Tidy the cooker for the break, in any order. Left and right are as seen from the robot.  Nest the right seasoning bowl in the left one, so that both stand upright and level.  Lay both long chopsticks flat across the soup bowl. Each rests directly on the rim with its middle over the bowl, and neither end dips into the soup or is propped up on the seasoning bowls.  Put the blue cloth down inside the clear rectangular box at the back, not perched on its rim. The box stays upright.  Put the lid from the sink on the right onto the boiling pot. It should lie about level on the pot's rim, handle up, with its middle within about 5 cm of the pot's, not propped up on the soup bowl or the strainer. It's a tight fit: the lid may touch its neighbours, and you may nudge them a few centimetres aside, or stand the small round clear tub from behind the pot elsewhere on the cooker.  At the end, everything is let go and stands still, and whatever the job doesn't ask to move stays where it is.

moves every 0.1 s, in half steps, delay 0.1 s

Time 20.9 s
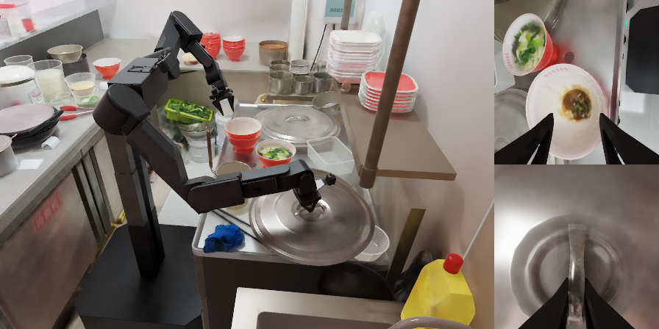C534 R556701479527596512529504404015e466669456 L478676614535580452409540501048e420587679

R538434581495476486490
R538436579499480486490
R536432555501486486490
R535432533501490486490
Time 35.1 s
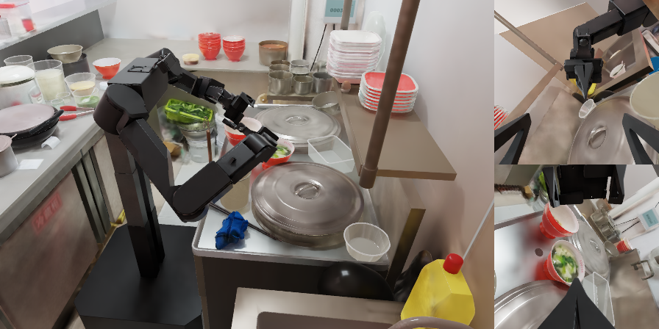C534 R512657526493530595563427527000e460655434 L497648549534492406442577473098e448658664

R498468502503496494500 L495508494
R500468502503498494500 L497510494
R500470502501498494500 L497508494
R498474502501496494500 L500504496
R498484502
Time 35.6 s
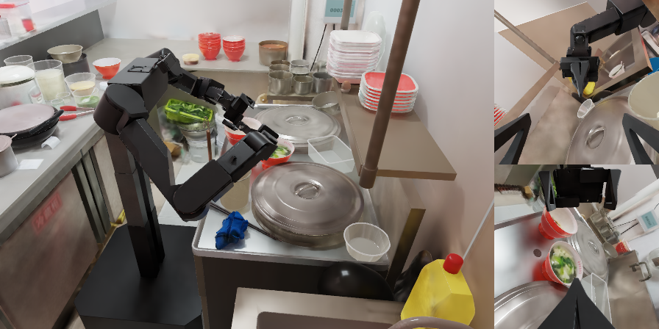C534 R512655526493529595561426527000e460654434 L497649549534492406441576472098e448659664

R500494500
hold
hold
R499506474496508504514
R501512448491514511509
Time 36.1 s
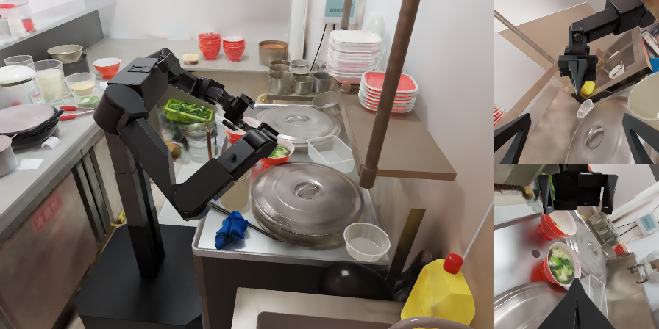C534 R512654527493530595560425528001e460653433 L497649549534492406441576472098e448659664

R502520401486524520521
R506532365479536526513
R507536351477540528524e426458423
R509536352477538528518e432440426
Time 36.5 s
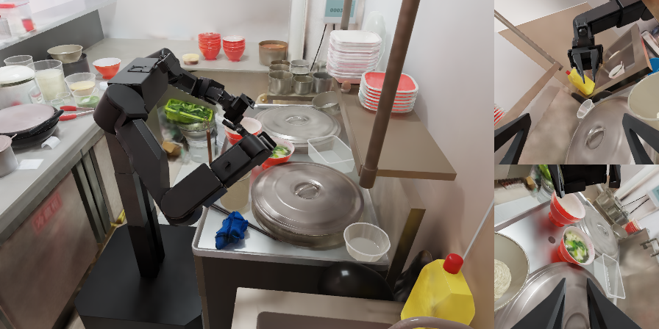C534 R510657510502540592574438525025e452651426 L497649548534492406441576472098e449659664

R509548346471540531526
R504542359475540531517
R489552376473540531525
R476562384473542535517e441426452
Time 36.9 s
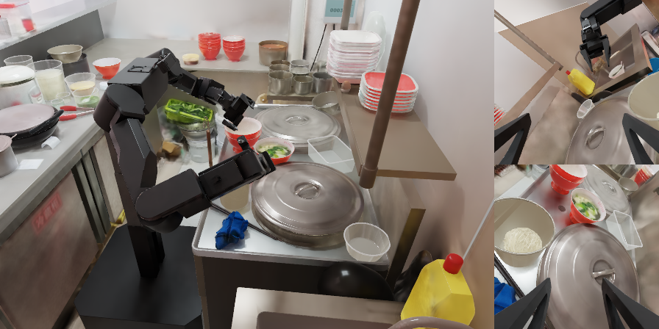C534 R511664485515557581589457514057e440641414 L497649548534492406441576472098e449659664

R458578404471542535520e437424456
R443586415467542535512
R419596452470538537516
R403600480472534537511
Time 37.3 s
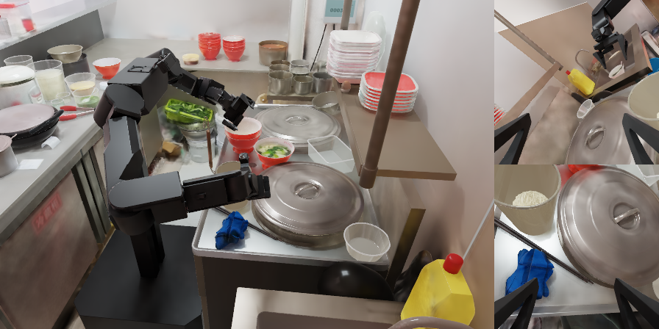C534 R505678467523575561597479488082e430630407 L497649548534492406441576472098e449659664

R399598494475526535513
R409580499481522530508
R438552498488516519507
R451536497491510515500
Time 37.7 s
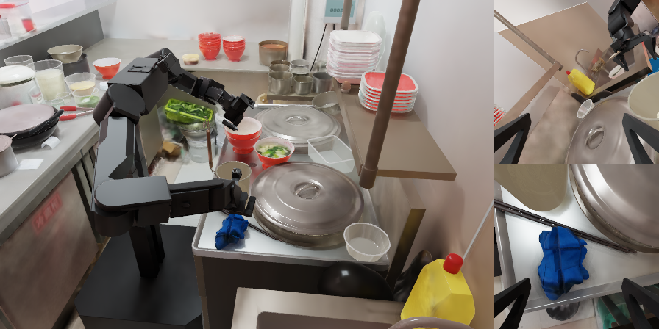C534 R490694466518588544595496470097e423628405 L497649548534492406441576472098e449659664

R471520491495506509500
R483510492
R489508489
R489508489
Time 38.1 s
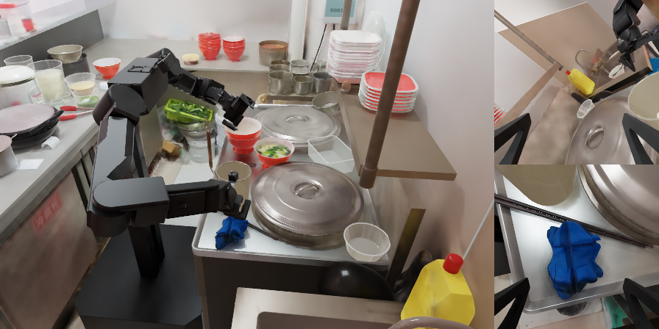C534 R487697467515590541595499468099e422628405 L497649548534492406441576472098e449659664

R491508489
R491508489
R493506491
R495504494
R498502496
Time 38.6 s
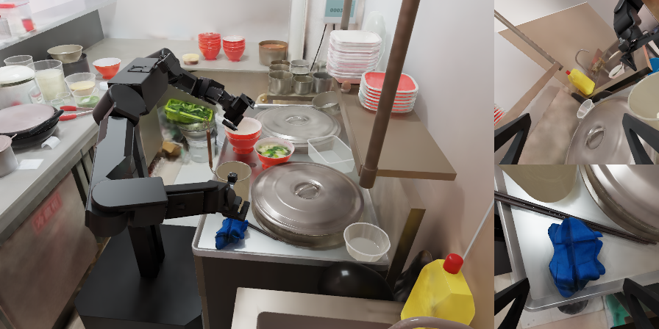C534 R486698466515590541594499467099e421628405 L497649548534492406441576472098e449659664

hold
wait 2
R503526510500496500500
R504552522500492500500
R503574534502490504500
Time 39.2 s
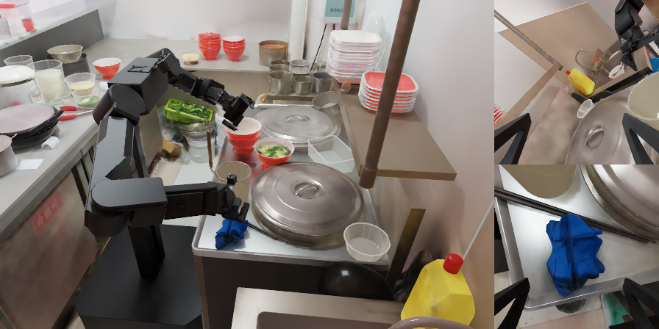C534 R486700465515591539595498468099e422629405 L497649548534492406441576472098e449659664

R508582539502490504500
R508576523
R505568512
R504552504
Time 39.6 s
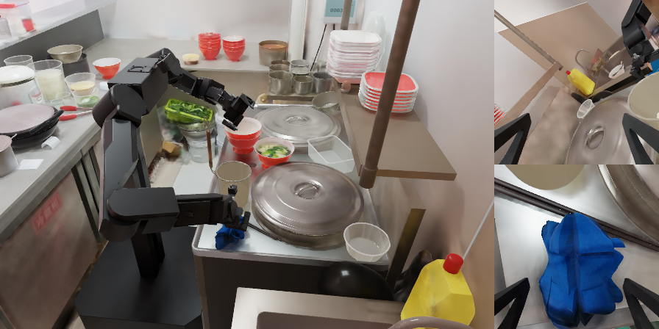C534 R486715469512591540596499473099e427637408 L497649548534492406441576472098e449659664

R505540508
R505522510
R501514510
R501508510502500502460
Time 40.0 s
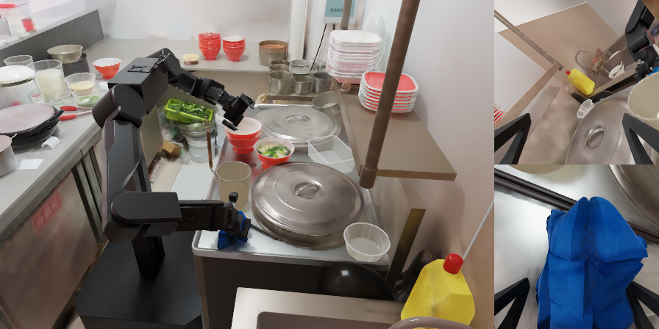C534 R486720469513591540596499473099e428640409 L497649548534492406441576472098e449659664

R503508510502500502460
R501508510502498502460
R501506510502498502460
R503506506500500500460
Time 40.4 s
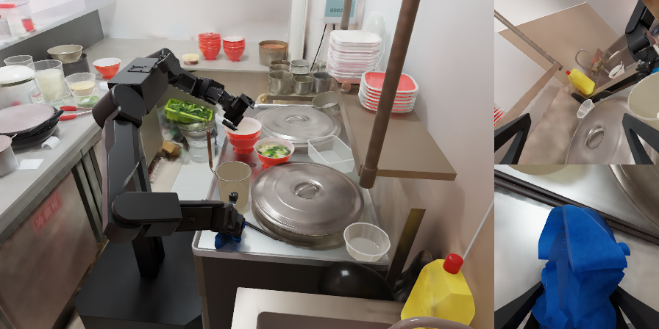C534 R486721470512590541596499473054e428640409 L497649548534492406441576472098e449659664

R502502502500500500460
R500502502500500500460
R500502502500500500460
hold
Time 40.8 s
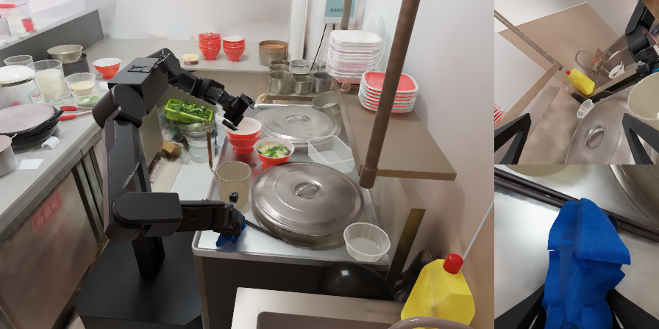C534 R487721470512590541596500473047e429641409 L497649548534492406441576472098e449659664

hold
hold
hold
hold
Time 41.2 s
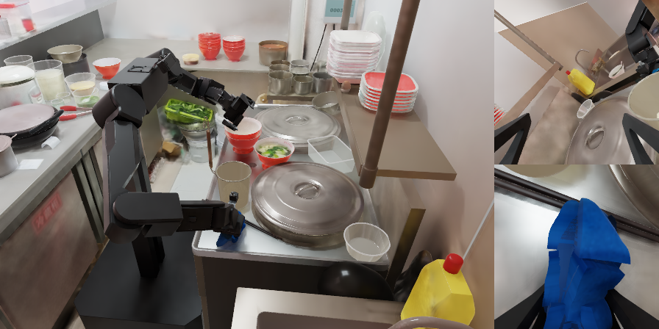C534 R487721470512590541596500473046e429641409 L497649548534492406441576472098e449659664

hold
hold
hold
hold
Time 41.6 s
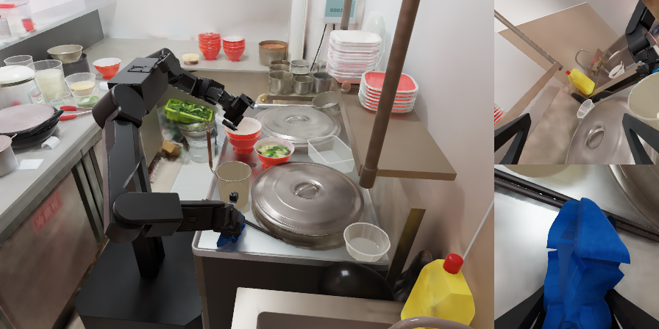C534 R487721470512590541596500473045e429641409 L497649548534492406441576472098e449659664

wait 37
R503476492
R504450483
R516416476502498496490
R533386465503498490490
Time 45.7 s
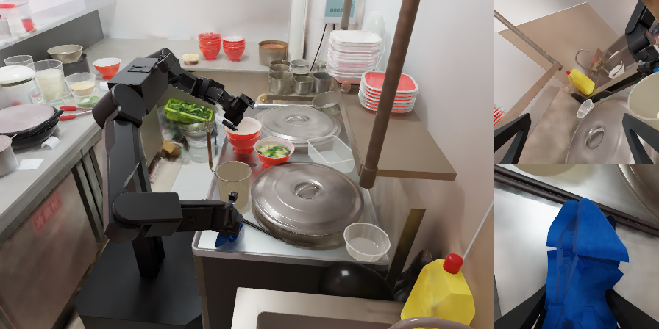C534 R484720469507591541596504474044e428640409 L497649548534492406441576472098e449659664

R558370474510490479490
R573366487517482470490
R592364495524474463490
R604362493528472459490
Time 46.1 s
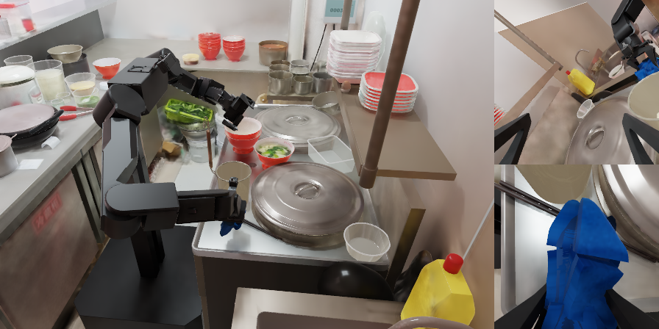C534 R490700467509586551599497487044e428632407 L497649548534492406441576472098e449659664

R604368514530472459490
R594372537532470459490
R573386561532470463490
R560390576530470463490
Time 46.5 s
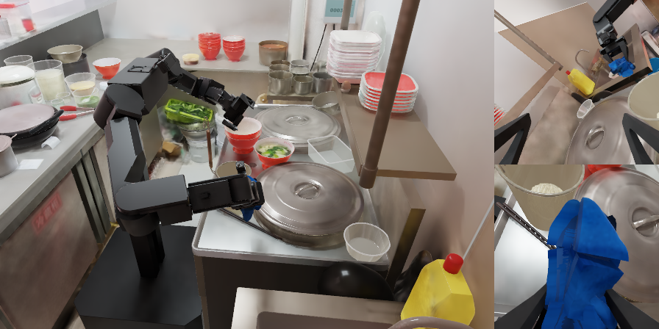C534 R505681471513571569597475507044e434634410 L497649548534492406441576472098e449659664

R538402599528468463490
R528408614528468463490
R511418628526464463490e551504527
R504422636529464465490e558504532
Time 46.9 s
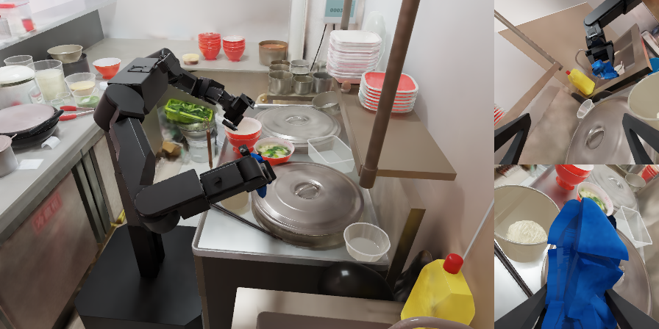C534 R512669489510553584587454518043e443641416 L497649548534492406441576472098e449659664

R495434633523464466490
R492440636523464470490
R492444615519470474490
R494446595518474476490
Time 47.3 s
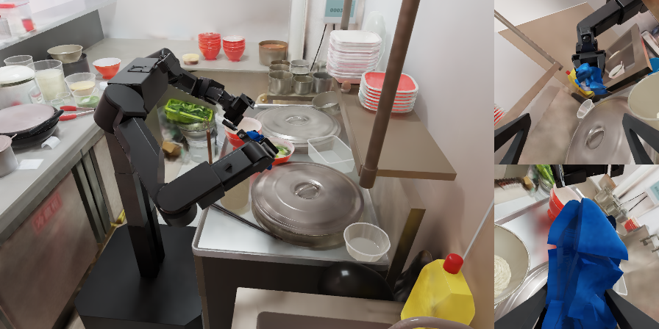C534 R512661514500536593571435526043e454645424 L497649548534492406441576472098e449659664

R496452561512482481490
R496460545509488485490
R500464522505492487490
R497470508503494492490
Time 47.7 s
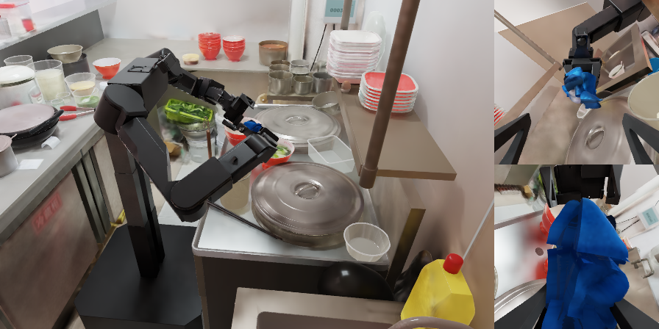C534 R512657526494530595563427527043e460647430 L497649548534492406441576472098e449659664

R500470502501498492490
R500472502501498494490
R498470500501496494490
R498470500501498494490
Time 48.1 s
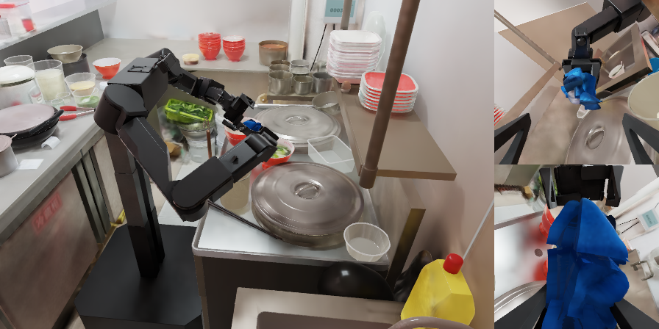C534 R512657526493529595562426527043e461647430 L497649548534492406441576472098e449659664

R500476502501498494490
R498488500
R502494498
R502496498
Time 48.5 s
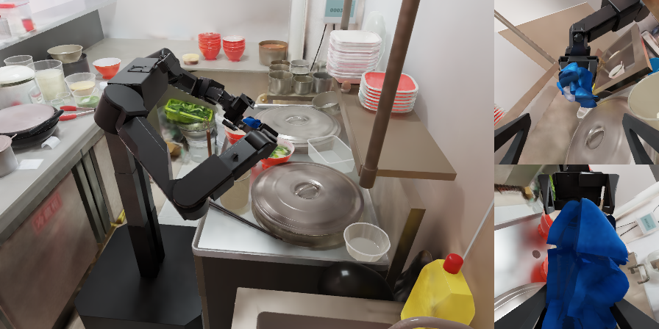C534 R511654527492529595560425528043e461646430 L497649548534492406441576472098e449659664

R502496498
hold
hold
hold
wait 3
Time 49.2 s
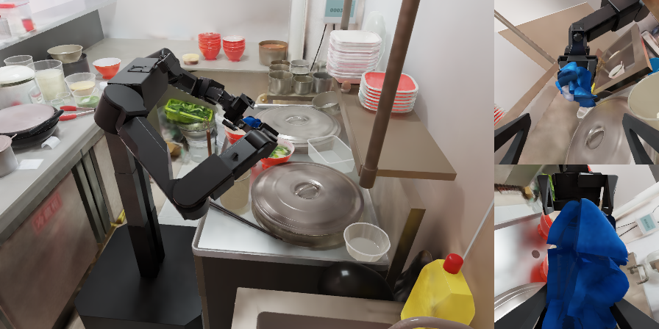C534 R512654527492529595560425528043e461645430 L497649548534492406441576472098e449659663

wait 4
L512496481
L526492459
L534484438
L538480436
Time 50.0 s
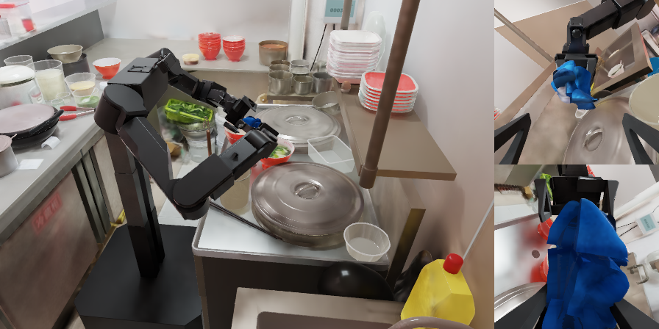C534 R512654527492529595560425528043e461645430 L500650543534493406440575472098e453662659

L532486438
L526490443
L520490458
L515492468
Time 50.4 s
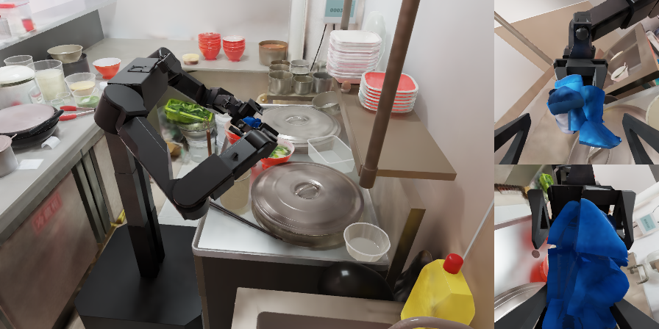C534 R512654527492529595560425528043e461645430 L505648532534492406440575472098e462667648

L511494485
L505494493
L502496500500500498460
L504494500500500498460
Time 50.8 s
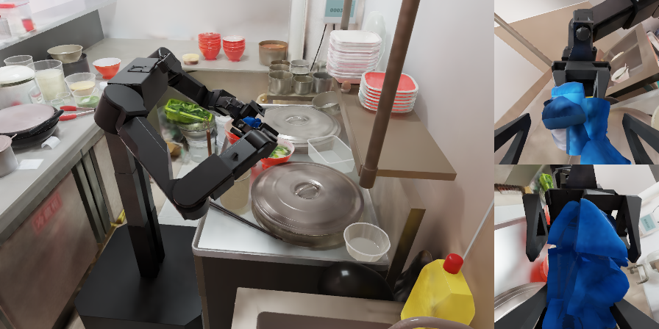C534 R512654527492529595560425528043e461645430 L506648529534492406440575472091e465668645

L502496500500500498460
R496504500 L504492502500500498460
R496504502 L504494502500500498460
R496506502 L502496502500500498460
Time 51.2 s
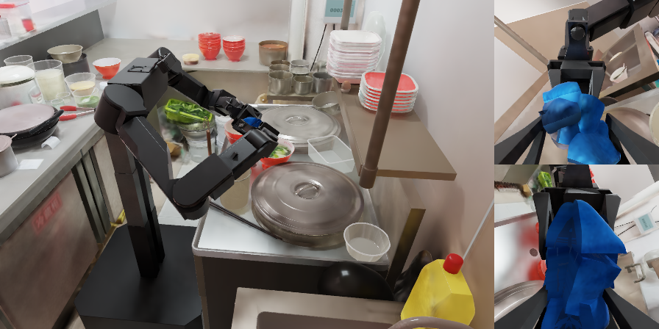C534 R512653526494529596559424527043e461645430 L506648528533493406439575473061e465668645

R496504502 L502498502500498500460
R496504502
R496504502
R496504502
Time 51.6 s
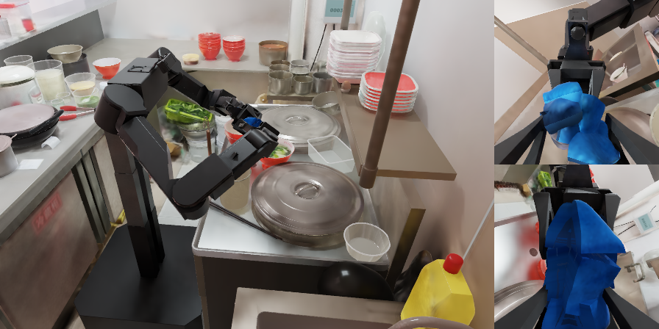C534 R513653526494529596559424527043e461645430 L506648528533493406440575473061e465668645

R496504502
R496502502
R494504503
R494504503
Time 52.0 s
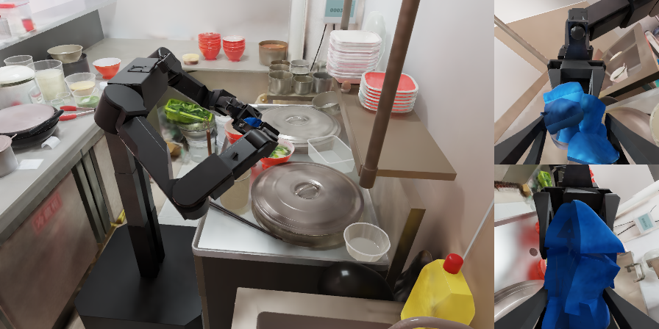C534 R513653526494529596559424527043e461645430 L506648528533493406440575473060e465668645

R494502503
R494504503
R494502503
R494502503
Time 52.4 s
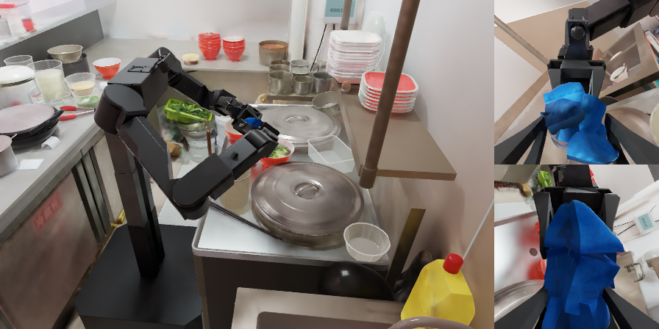C534 R513653526494529596559424527043e461645430 L506648528533493406440575473060e465668645

R494502503
R494504503
R494504503
R494502503
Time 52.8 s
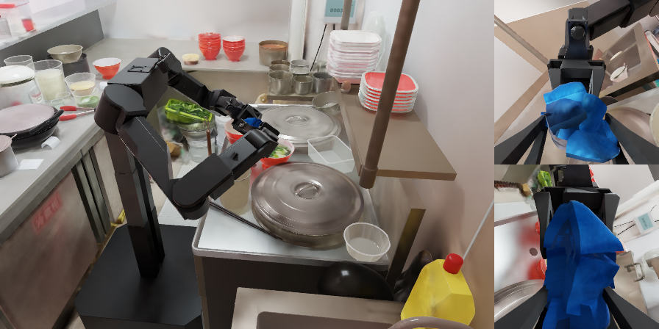C534 R513653526494529596559424527043e461645430 L506648528533493406440575473059e465668645

R494504505
R494504505
R494504505
R494502505
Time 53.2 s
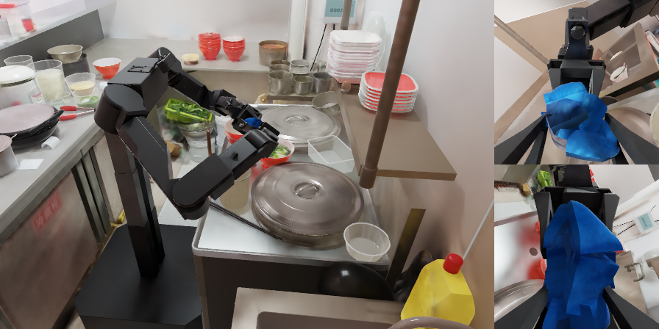C534 R513653526494529595559424527043e461645430 L506648528534493406440575473058e465668645

R494504505
R494504505
R494504505
R494504505
R494504505
R494504505
R494504505
R494504505
R494504505
R494504505
R494504505
R494504505
R494502505
R494504505
R494504505
R494504505
R494504505
R492504505
R492504505
R492504505
R492504505
R493504507
R493504507
R493504507
R493504507
R493504507
R493504507
R493502507
R493502507
R493502507
R493504507
R493504507
R493504507
R493504507
R493504507
R493504507
R493504507
R493502507
R493502507
R493502507
R493502507
R493502507
R493502507
R493502507
R493504507
R493504507
R493504507
R493504507
R493504507
R493504507
R493504507
R492504505
R493504507
R495504507
R492504505
R492504505
R492504505
R493504507
R493504507
R493504507
R492504505
R492504505
R493504507
R494504505
R492504505
R493504507
R493504507
R492504505
R492504505
R494504505
R492504505
R492504505
R492504505
R493504507
R492504505
R493504507
R492504505
R492504505
R492504505
R492504505
R492504505
R492504505
R492504505
R492504505
R493504507
R493504507
R492504505
R492504505
R492504505
R492504505
R492504505
R492504505 L500502500500500500529
R492504505 L500502500500500500529
R494506505 L500502500500500500524
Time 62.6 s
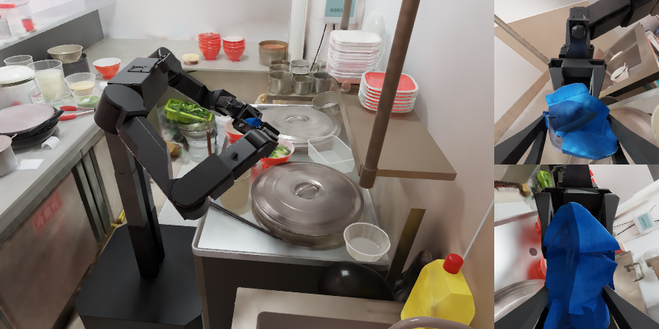C534 R512653526494529595559424527042e461645430 L506648529534492406440575472069e465668645

R504500500 L500504498502500500506
R506502497
R506502497
R506502497
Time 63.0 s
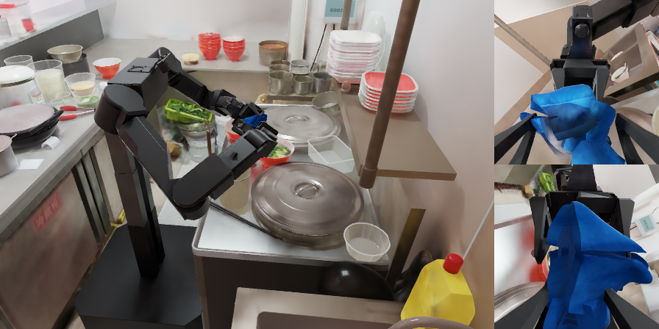C534 R511653527493529595559424528042e461645430 L506648529534492406440575472083e465668645

L499500492
L500496484
L500492478
L498490476
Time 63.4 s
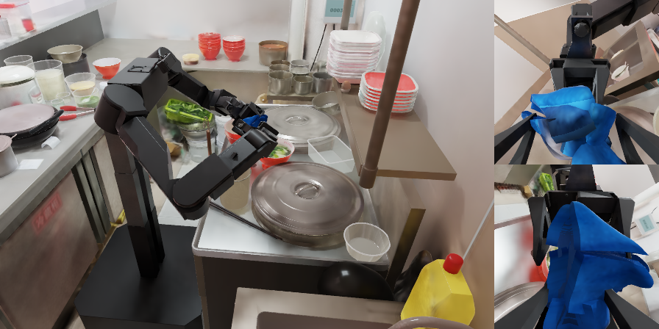C534 R512653527493529595559424527042e461645430 L507648528535493406440575473083e466668644

L498492484
L497492488
L497492490496504500460
L495494490496504500460
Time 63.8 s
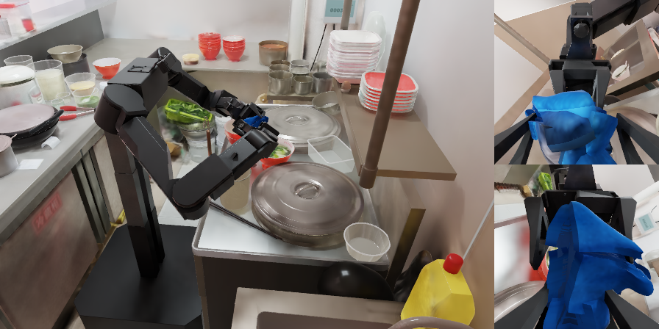C534 R512653526493529596559424527042e461645430 L507648526534494406440575473076e467668643

L497492494498502500460
L500492496498500500460
R496500500 L500492496498500498460
R496500502 L500492496498502500460
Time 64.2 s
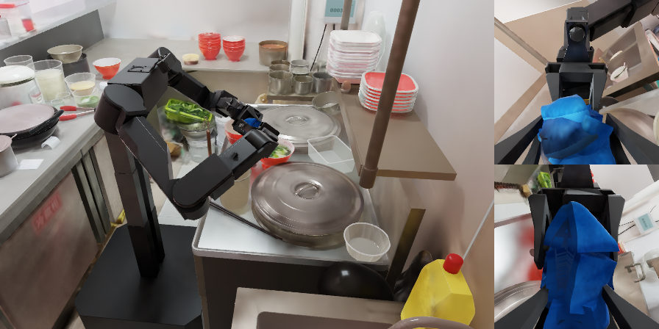C534 R513653526494529596559424527042e461645430 L507648525534494406440575473062e467668642

R496502502 L500494496
R496502502 L500494498
R494502503 L500496498
R494502503 L500494498
R494502503 L500494498
R494502503 L500496498
R494502503 L500496498
R494504503
R494504503
R494504503
R494504503
R494504503
R494504503
R494504503
R494504503
R494504503498498502540
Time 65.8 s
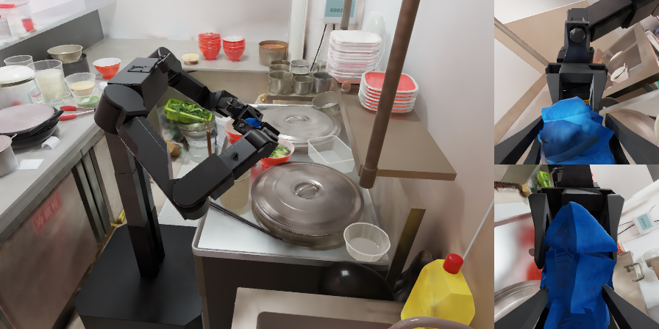C534 R513653526494528596559424526042e461645430 L507647525533493406440575473061e467668642

R494504503498498502540
R494502503500498500538
R498498504502500498517 L492510497500502502460
R498496502 L489516495502502502460
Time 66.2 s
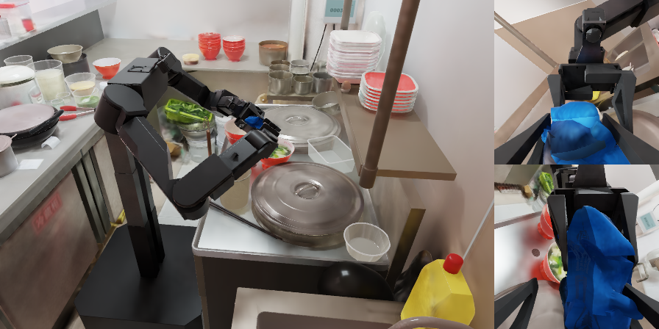C534 R512654526493529595560425527082e461645430 L509645526535491407442576470055e468668642

R498494502 L487514495502502502460
R498494502 L487512495
R496494502 L487512493
R500486478 L487512495
